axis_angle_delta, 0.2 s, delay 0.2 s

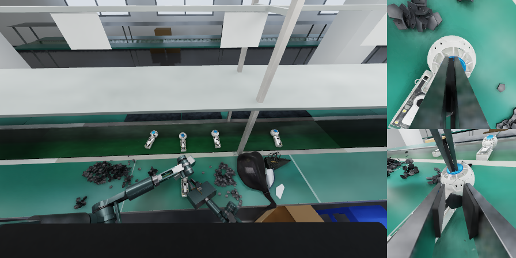R 443 17 57, 76 59 -29, 56 -81 -18, 18. L 502 59 67, 23 2 -97, 63 -77 14, 0. Base. Camera 106 -1 894, 69 0 -72, 0 -100 0

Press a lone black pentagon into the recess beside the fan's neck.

right position: 0.0 0.0 0.0; gripper: 1.2
left position: 0.1 -0.1 -0.3; rotation: 0.63 0.28 0.73 0.2
